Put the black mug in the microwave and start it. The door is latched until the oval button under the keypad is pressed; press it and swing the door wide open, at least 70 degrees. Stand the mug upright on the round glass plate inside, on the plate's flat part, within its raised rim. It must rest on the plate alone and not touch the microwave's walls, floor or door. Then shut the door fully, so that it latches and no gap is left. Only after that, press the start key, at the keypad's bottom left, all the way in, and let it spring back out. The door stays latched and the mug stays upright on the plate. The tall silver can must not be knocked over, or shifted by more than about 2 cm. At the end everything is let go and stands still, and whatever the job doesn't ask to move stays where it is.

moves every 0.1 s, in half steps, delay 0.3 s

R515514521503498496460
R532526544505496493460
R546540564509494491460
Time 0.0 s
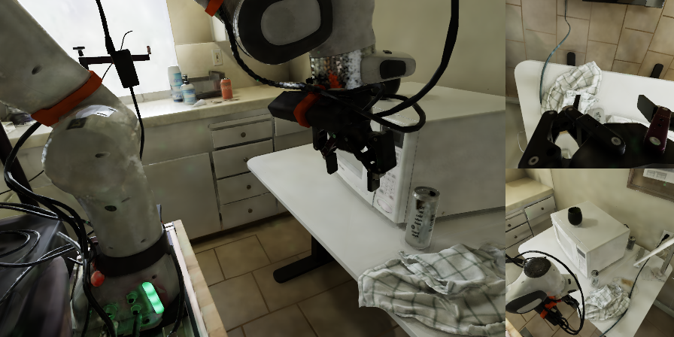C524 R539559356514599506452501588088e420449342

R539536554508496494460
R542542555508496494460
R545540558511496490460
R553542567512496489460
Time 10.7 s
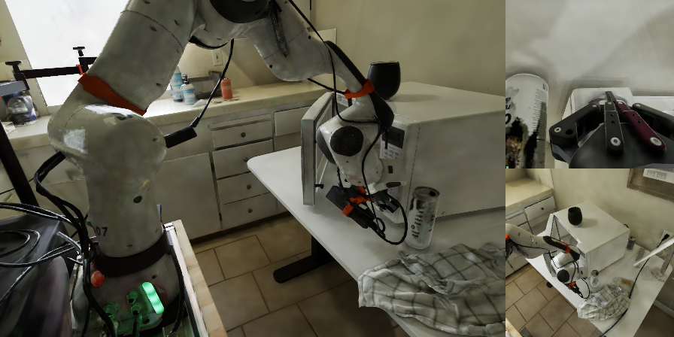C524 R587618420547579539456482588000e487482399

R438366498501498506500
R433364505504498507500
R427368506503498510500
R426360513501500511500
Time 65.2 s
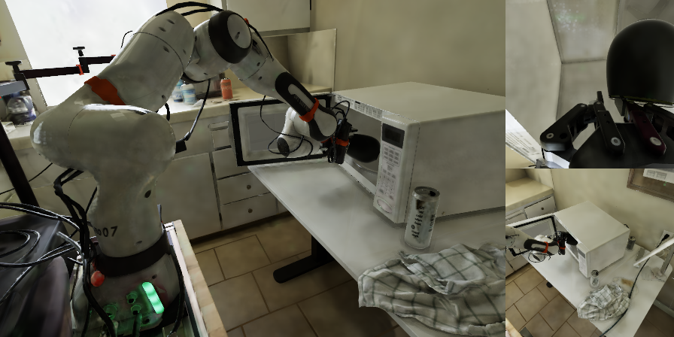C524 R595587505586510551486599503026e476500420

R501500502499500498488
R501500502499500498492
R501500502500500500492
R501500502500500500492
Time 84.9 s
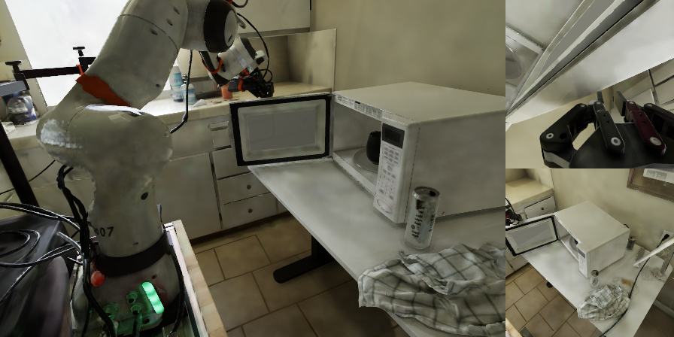C524 R516558553546583533429511570027e467484416

R499500494
R499500494
R499500494
R499500494
R499500494
R499500494
R500500496
R500498496
R500498496
R500498496
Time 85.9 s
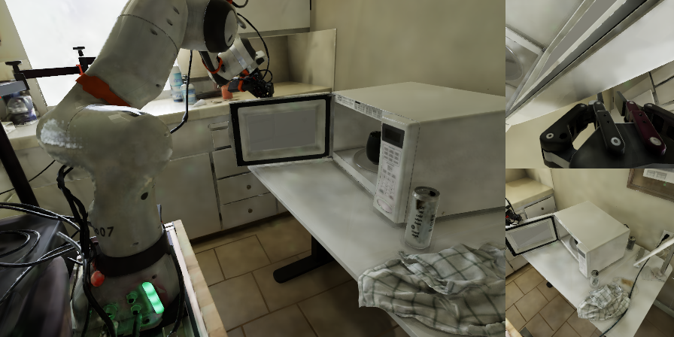C524 R516559553545583533429511570027e467484416

R493498477498502501500
R487496457498506501500
R478496435499510503500
R471494418502516504500
R469498404502520504500
R468500393503522505500
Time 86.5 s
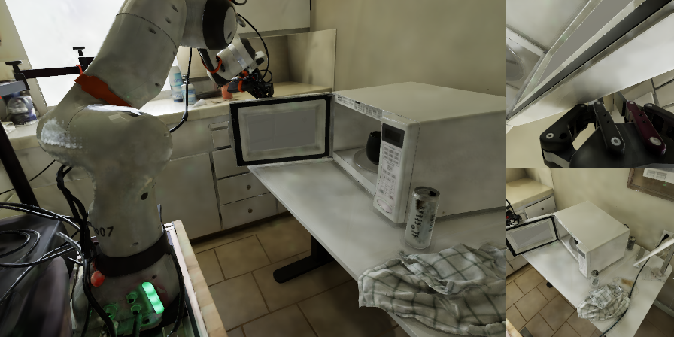C524 R515559551545583532429512570027e466482415

R476502413504518503500
R479502412504516503500
R483500410506516504500
R486500424508514503500
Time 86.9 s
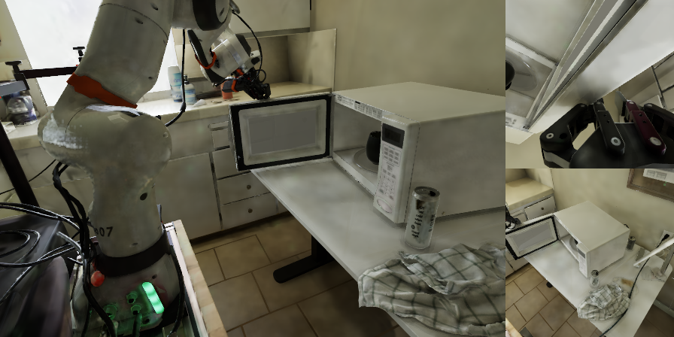C524 R512558539546585527435512575026e464473408

R489500418508516503500
R489498413509518504500
R489498425509514504500
R493498420509514504500
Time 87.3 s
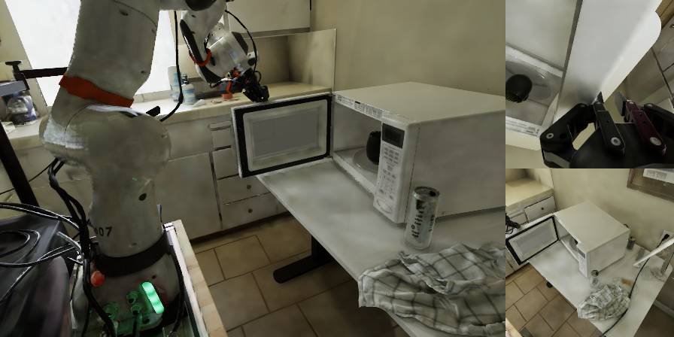C524 R510558527547585523441512580026e461466401

R498498418509516504500
R501496428509514504500
R505496423509516504500
R509494421509516504500
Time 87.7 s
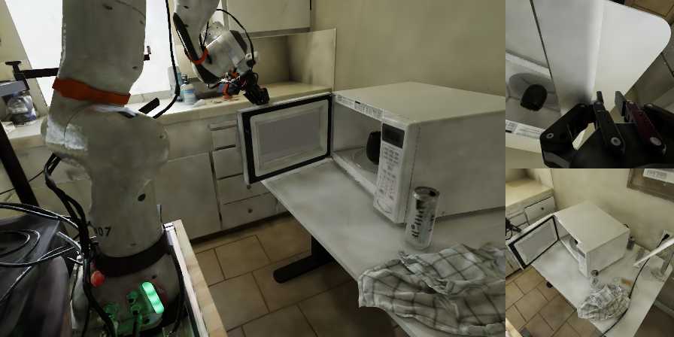C524 R510559514548586519447511584026e458460394

R509492430509514504500
R514492427509514504500
R519490427511516503500
R520490434511514503500
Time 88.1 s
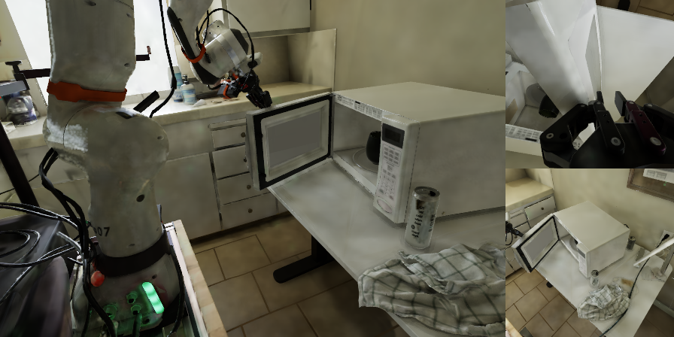C524 R513559501548586515454510588026e456456386

R528492432511516503500
R532494432511516503500
R535494437510514502500
R541496439510514502500
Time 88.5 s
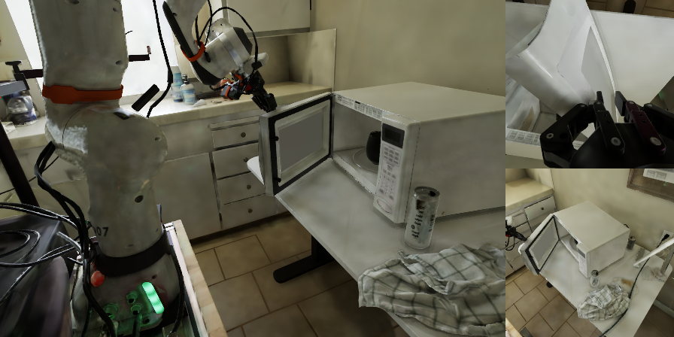C524 R516560490547587512460509591026e453453381

R544498441512516501500
R546498445512514501500
R552498448512514501500
R558496450510514502500
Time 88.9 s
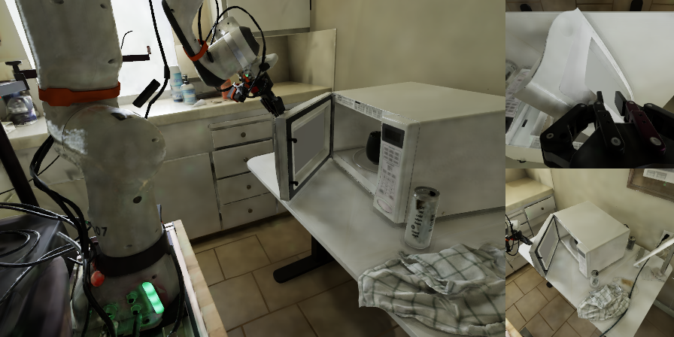C524 R523561476547588508469507595026e451450375

R559496454510514502500
R567494459510514502500
R573494463510512502500
R573494467509510500500
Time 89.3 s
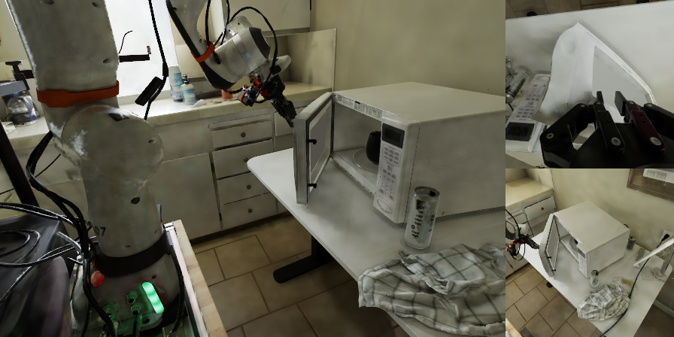C524 R531563465546589505478506597026e451449371

R578496471509510500500
R581498474507510501500
R579500480507508501500
R588500488507508501500
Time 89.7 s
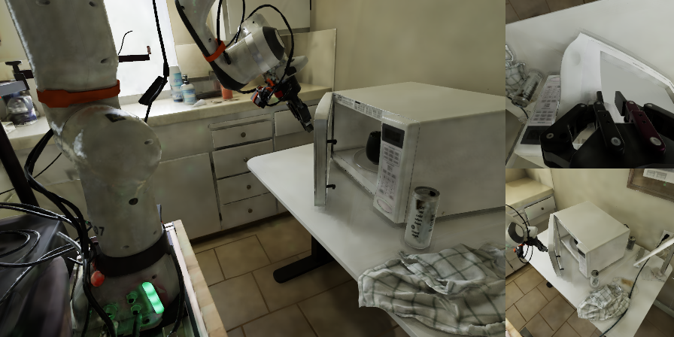C524 R541563455545589503487504599026e452449369

R598498495507508501500
R591498507506506499500
R592498513506504499500
R591498519505504497500
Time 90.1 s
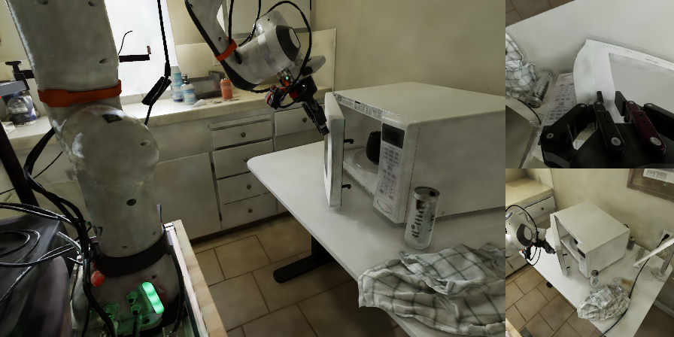C524 R550563446543590500495502600026e454450368

R587498521505504497500
R585498522505504497500
R577500523505504497500
R571500524
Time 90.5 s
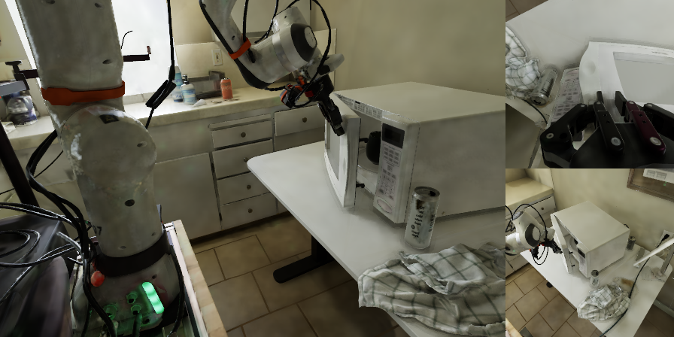C524 R559563442542591499500501600026e458451369

R567500526504502498500
R565498525
R565498525504502498500
R566498523503502496500
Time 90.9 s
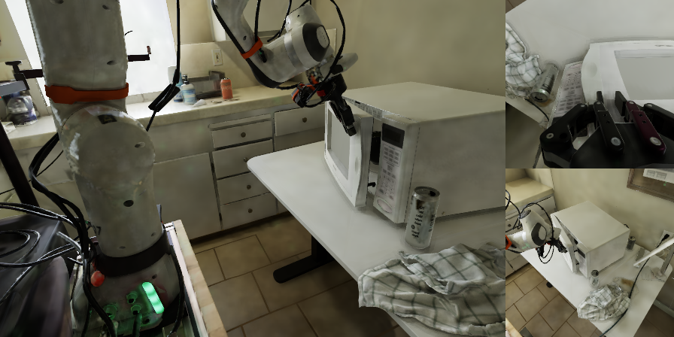C524 R567563440542591498504500600026e462452371

R562498524501502497500
R559498524
R560498525
R563498526
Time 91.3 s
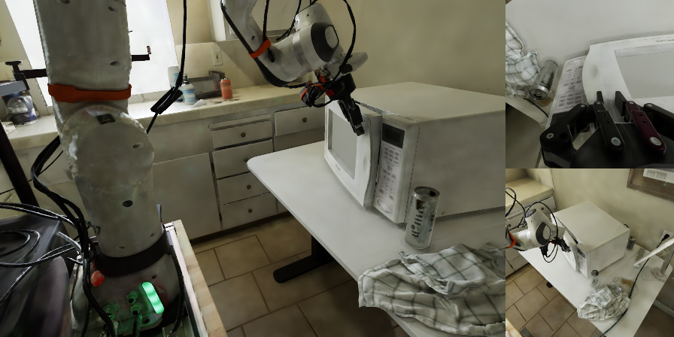C524 R573563439541591498507499600026e464453373

R565498525
R567498526
R568498528
R570498527502500495500
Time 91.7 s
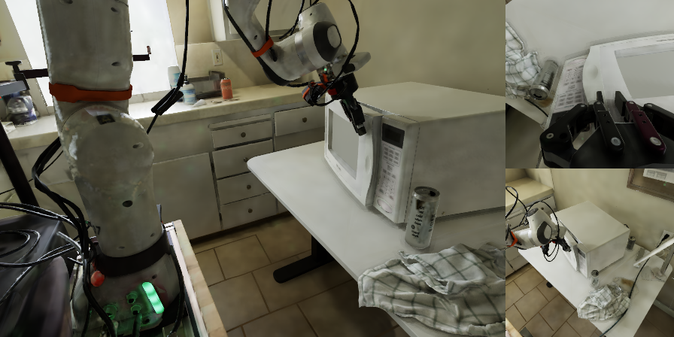C524 R574563439540591498508499600026e466454373

R571498529502500495500
R573498528502498495500
R573498528502498495500
R571498529501498493500
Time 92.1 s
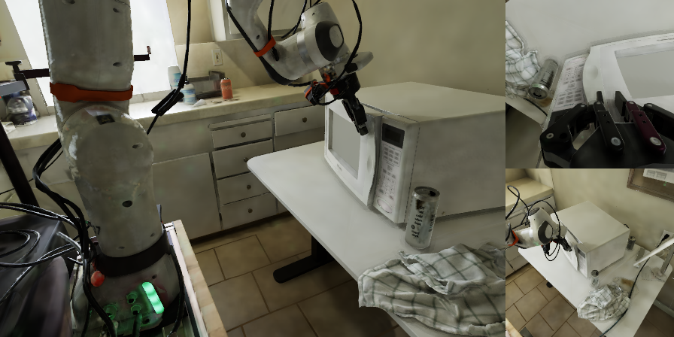C524 R575563439540592497508499600026e467455374

R569498530501498493500
R566498529501498493500
R560498530501498493500
R553498529502496495500
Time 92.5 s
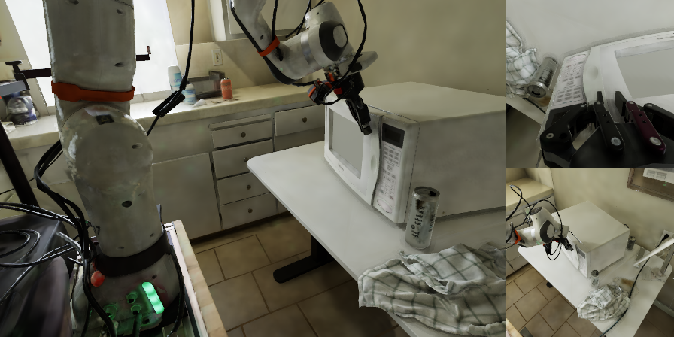C524 R578563439540592497509499600026e468455375

R553496529502496495500
R553496529502496495500
R553496529501498493500
R553496529501498493500
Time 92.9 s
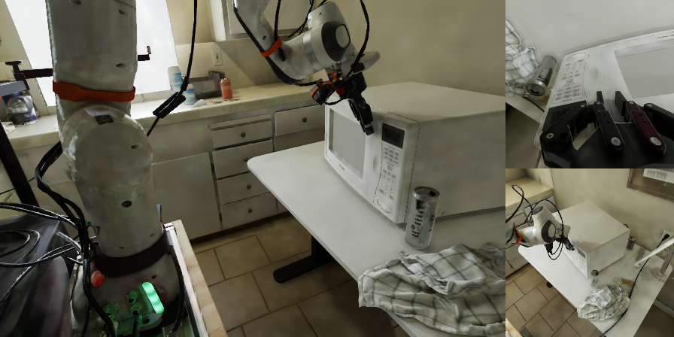C524 R579564439540592497509499600026e469456375

R553496529501498493500
R553496529501498493500
R523500524503492492473
R494504519503486492473
R465506516502482490477
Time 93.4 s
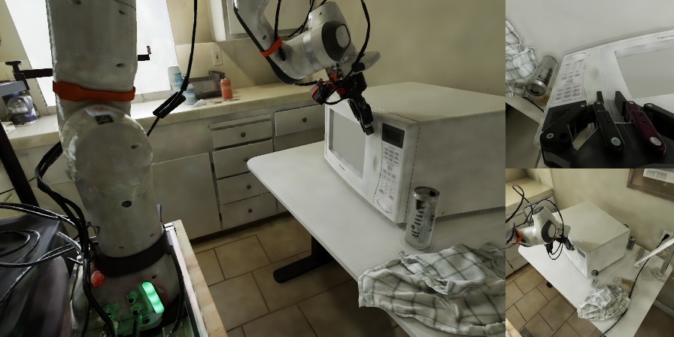C524 R580564439540592497509499600026e469456375

R462502513502482490487
R451516505501488488500
R446530501499496485500
R440546497500502482500
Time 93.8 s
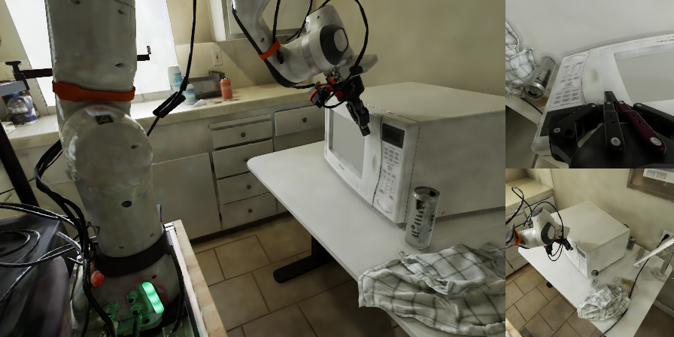C524 R577566439540592499505499600001e468455375

R454538503502502486500
R468546503502506486500
R480552501503510483500
R484566499501514479500
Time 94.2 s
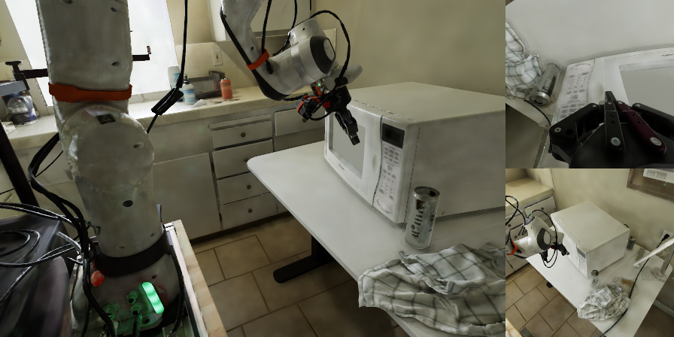C524 R569572436544590497504501600000e465454373

R490558507503510483500
R505568509503510483500
R522574507501510479500
R532584501498512479500
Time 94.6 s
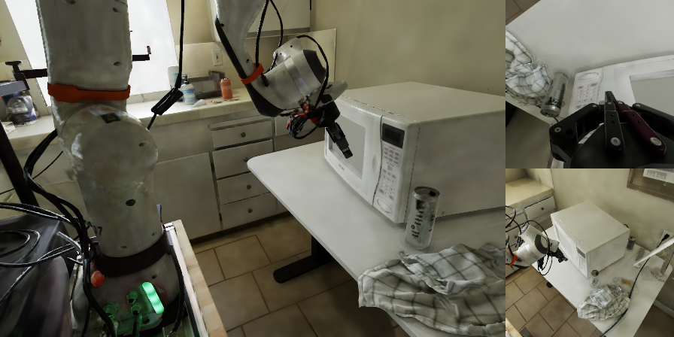C524 R563580431549587491512503599000e465454374

R533572508500508482500
R548570511497506481500
R566566511495506478500
R573568507494506476500
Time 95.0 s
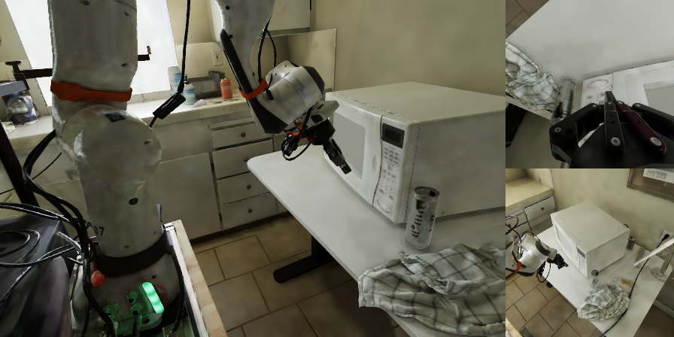C524 R562590427554583486520504598000e469457378

R569560512495504478500
R570550518497500481500
R571536524499498485500
R572526526500496487500
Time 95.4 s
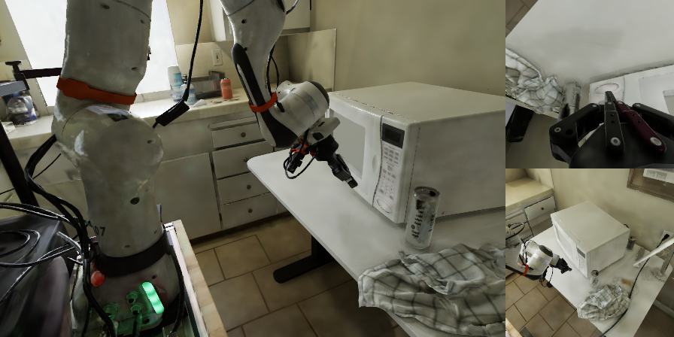C524 R567600423558579480526505596000e474462384

R566522527499494489500
R558520529500494491500
R550520528500494491500
R546518528501494493500
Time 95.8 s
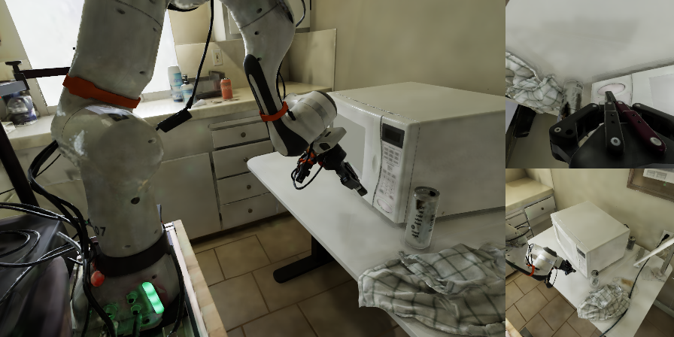C524 R573604421561576477529506596000e478467389

R543518527501494493500
R542518526501494493500
R542518526501494493500
R536518526502492495500
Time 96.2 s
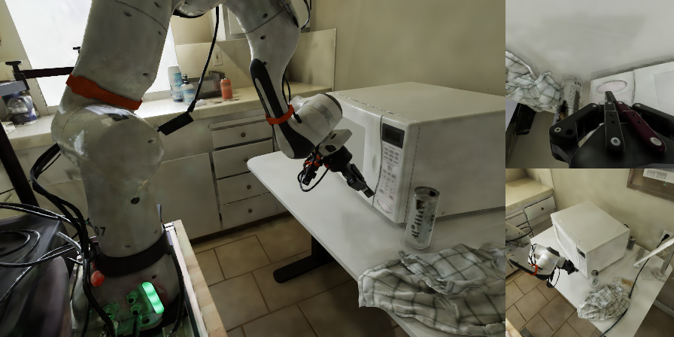C524 R578606420562575476529506595000e481469391

R531516529502492495500
R524514530504492494500
R523512531504492494500
R521510532504492494500
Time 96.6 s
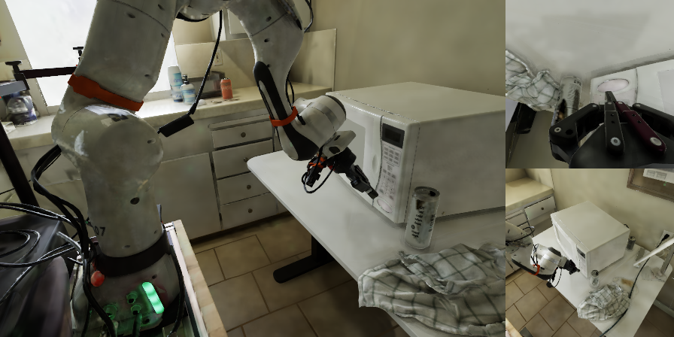C524 R580607419562574475530506595000e482471391

R521510532503492496500
R517512529503494496500
R510512524
R504510516
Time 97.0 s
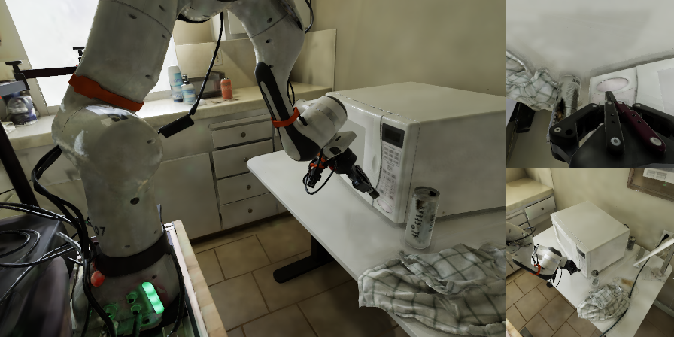C524 R582607420564573476529506595000e482472392

R500504509
hold
R497496499
R496496497
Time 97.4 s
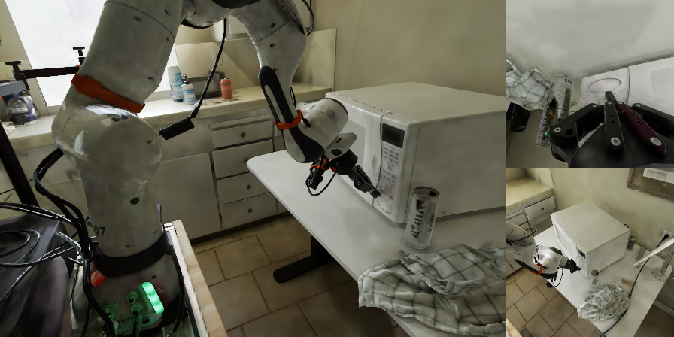C524 R584609423565572478527505596000e484474393

R495496496
R495496496
R495496496
R495496496
R496496497
R496496497
R496496497
R495496498
R495496498
R496498497
R496498497
hold
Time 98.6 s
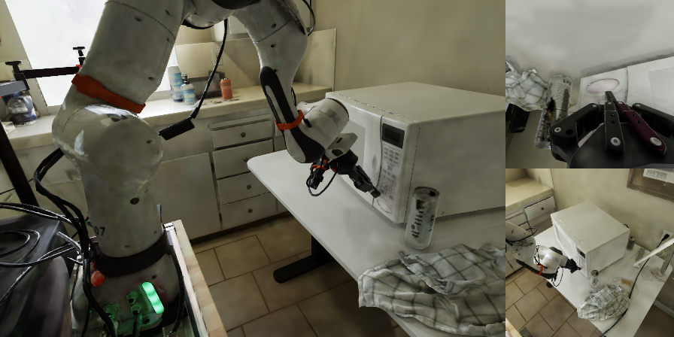C524 R584609424565573478527504596000e484474393

hold
hold
hold
hold
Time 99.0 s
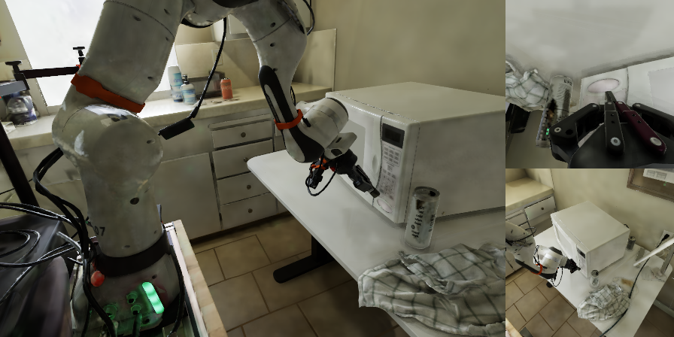C524 R583608423565573478527504596000e484474393

R505500502
R510498502
R515498503
R520498503
R523500506
R524500508
R520504508
R515506508
R515506508
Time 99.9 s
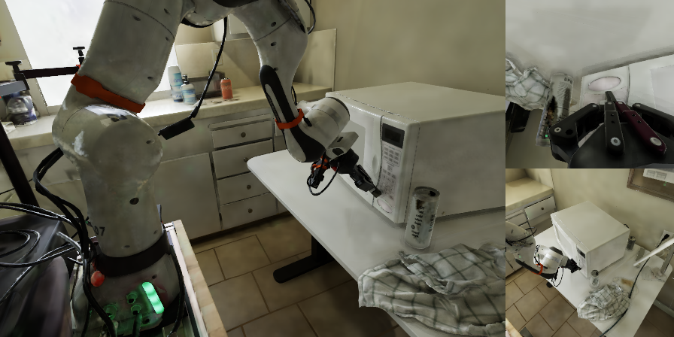C524 R584607423565573478527504596000e484473393

R515506508
R515506508
R515506508
R514506509
R514506509
R514506509
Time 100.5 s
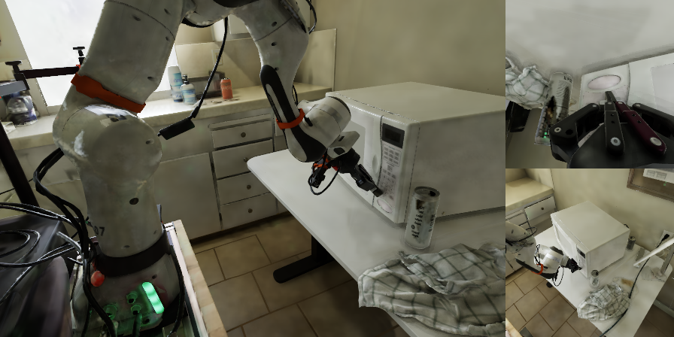C524 R585607423565573478527505596000e484473392

R485498510
R455490512
R436484510
R427444506
R428404496
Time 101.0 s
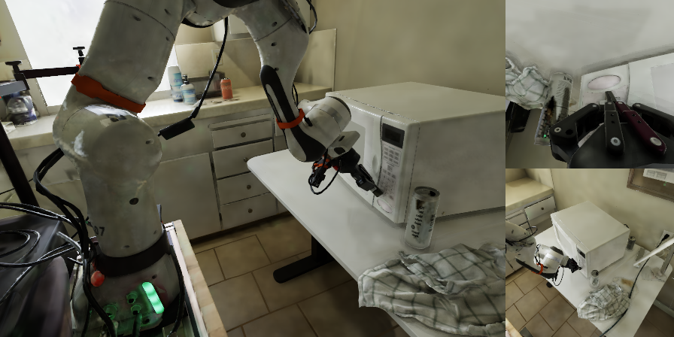C524 R585607423565573478527505596000e484473392

R433370487
R433352483
R441388476
R449432475496504500500
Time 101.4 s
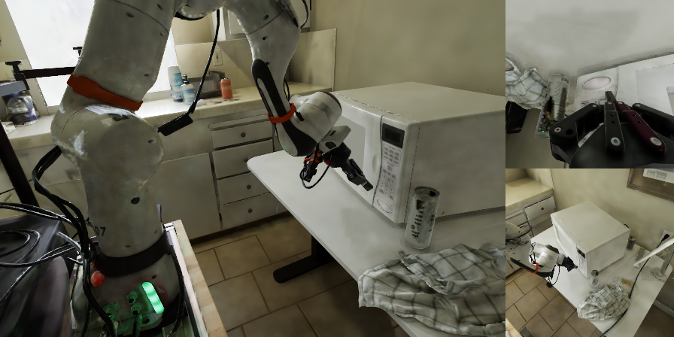C524 R579602427565574481525503597000e480469391

R457474473495504503500
R466498473495504503500
R473504478494506501500
R477502481496506500500
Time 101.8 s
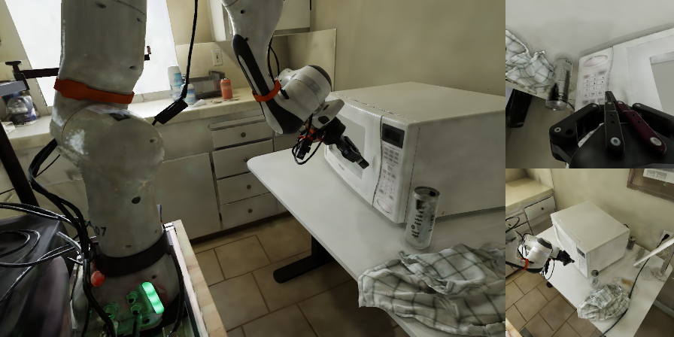C524 R575586428566573482525502597000e471460383

R482498487
R487494493
R494492496
R498494496
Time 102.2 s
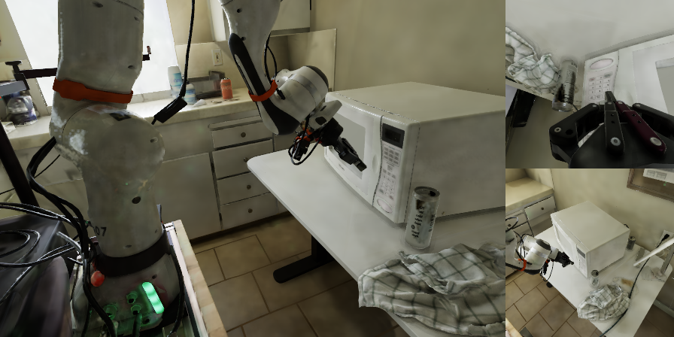C524 R572587426565573479526504596000e470459382

hold
hold
R503502501
R503504501
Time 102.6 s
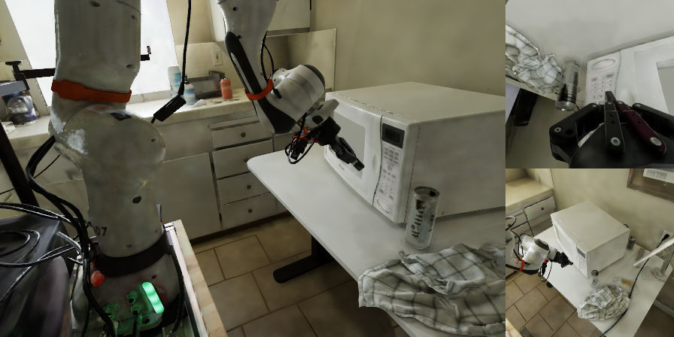C524 R571586425565573478527505596000e469458381

R503504501
R503504501
R504504503
R502504504
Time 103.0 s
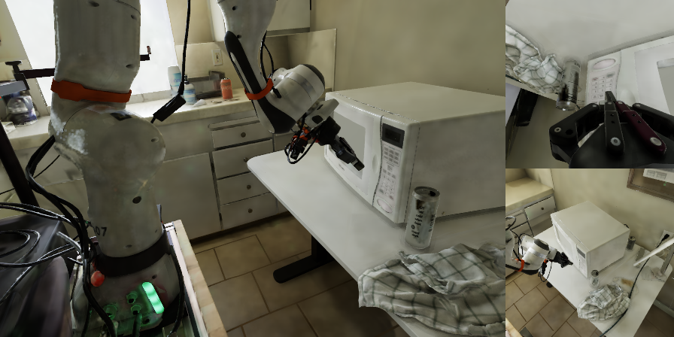C524 R571585425565573478527504596000e469458381

R502504504
R502504504
R504504503
R503504501
R503504501
R504502503
R504500503
R504500503
R505498504
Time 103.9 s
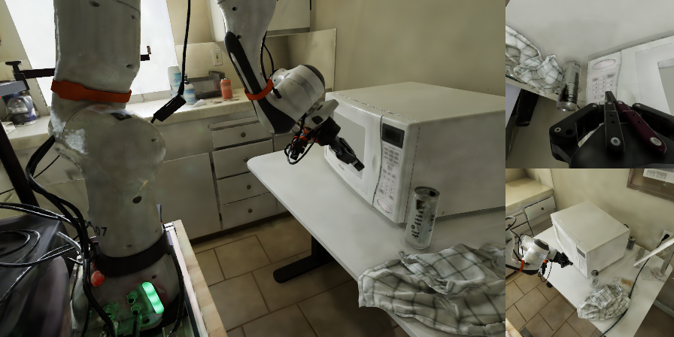C524 R571586425565573478528504596000e469458381

R489468501500498500540
R473440500500498500540
R472440498500498500540
R473450491498500501540
R474468484496500502540
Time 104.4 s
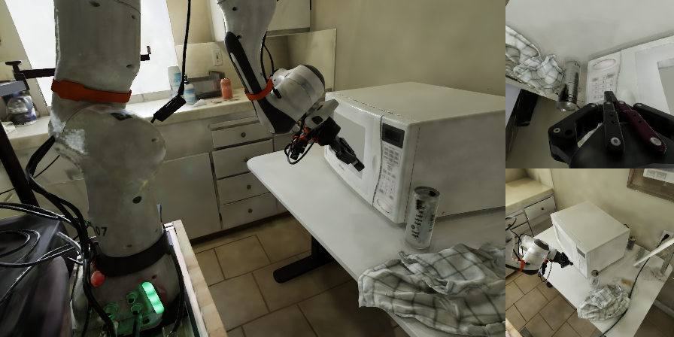C524 R571585425565573478527504596008e468458381

R477484481496500505540
R479490481496500505540
R483490484496500505536
R485490488496500502527
